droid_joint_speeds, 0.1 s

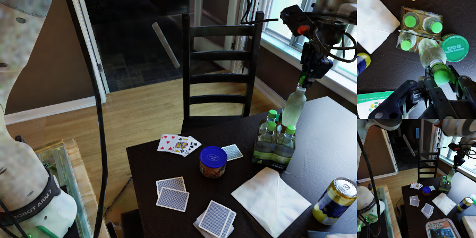R joints -4 39 -8 -70 5 108 28, 724 -121 289, -3 1 -100, 63 77 -2, 26. Camera 149 -400 623, 38 66 -65, 85 -53 -3

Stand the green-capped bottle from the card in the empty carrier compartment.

[0.00, 0.07, 0.01, -0.09, 0.00, 0.15, 0.00, 0.90]
